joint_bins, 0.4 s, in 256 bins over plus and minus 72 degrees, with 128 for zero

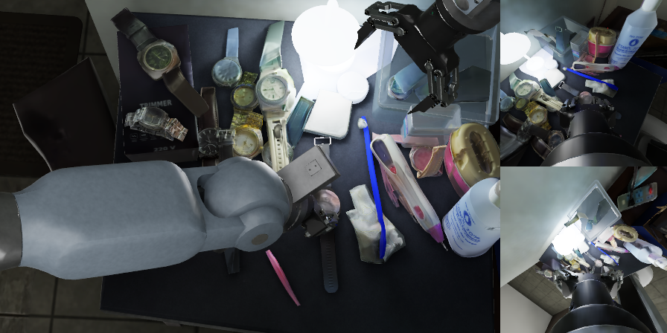R joints -8 53 -23 81 167 -8 88, 504 -135 219, -6 34 -94, -77 -61 -17, 103. L joints 6 -65 73 -90 -73 35 -19, 395 -77 30, 23 -39 -89, -87 -50 0, 43. Camera 115 36 1101, 30 0 -95, -1 -100 0

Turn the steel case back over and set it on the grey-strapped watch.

128 128 128 128 128 128 128 255 123 126 135 129 122 124 127 138
